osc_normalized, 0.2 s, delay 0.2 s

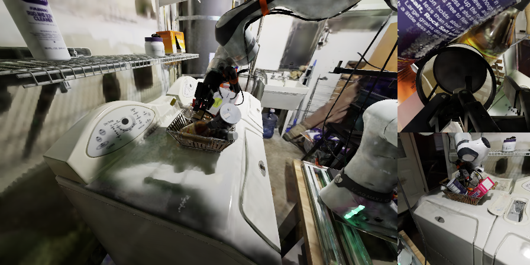R 595 62 144, 11 68 -73, 13 72 69, 40. Camera 380 529 356, 35 -78 -52, -90 -43 5

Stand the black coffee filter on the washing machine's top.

[-0.001, -0.002, 0.002, 0.000, 0.000, 0.000, 0.04]
